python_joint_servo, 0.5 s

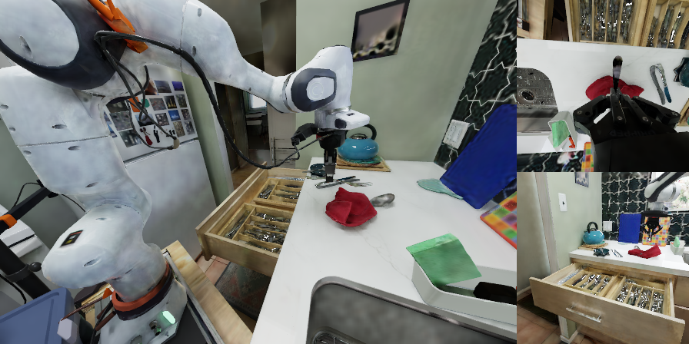R joints -28 2 -2 -110 1 118 40, 520 -286 150, 7 -4 -100, 94 34 5, 9. Camera 42 -438 396, 64 65 -41, 68 -73 -10
arm.servo_j([-0.481, 0.040, -0.031, -1.927, 0.017, 2.058, 0.696])
arm.gripper.move(0.009)

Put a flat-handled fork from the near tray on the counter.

arm.servo_j([-0.616, 0.506, -0.099, -1.278, 0.059, 1.879, 0.507])
arm.gripper.move(0.001)
